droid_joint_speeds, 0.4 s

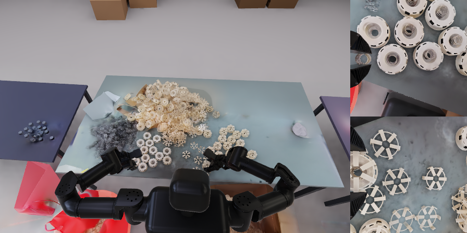R joints -61 -66 75 -130 -67 61 3, 355 -158 66, 19 37 -91, 90 -44 1, 63. L joints -67 93 -86 -130 31 45 -42, 315 353 66, 8 -24 -97, -94 -35 1, 17. Camera -116 49 1353, 56 3 -83, 5 -100 0

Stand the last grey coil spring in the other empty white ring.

[0.03, -0.45, 0.10, -0.03, 0.45, -0.34, 0.52, 0.46, -0.03, -0.15, 0.04, 0.23, -0.06, -0.04, -0.13, 0.83]
